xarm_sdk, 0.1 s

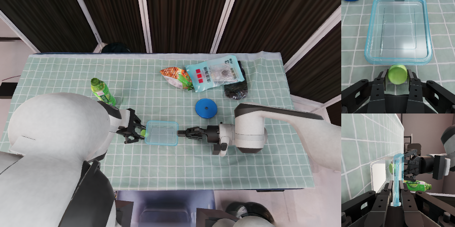R 385 -43 72, -3 98 -17, 1 17 98, 10. L 381 131 40, 2 -58 -82, -100 -3 0, 32. Camera 170 -2 831, 37 2 -93, 9 -100 2
right.set_servo_cartesian([384.9, -43.4, 71.5, 100.0, -0.6, -178.6])
right.set_gripper_position(98)
left.set_servo_cartesian([380.6, 131.2, 39.6, -179.8, -35.3, -88.3])
left.set_gripper_position(320)

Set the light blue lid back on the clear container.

right.set_servo_cartesian([385.5, -38.7, 83.4, 92.6, 0.0, -178.0])
right.set_gripper_position(2)
left.set_servo_cartesian([380.8, 120.9, 38.7, -180.3, -35.1, -87.7])
left.set_gripper_position(0)
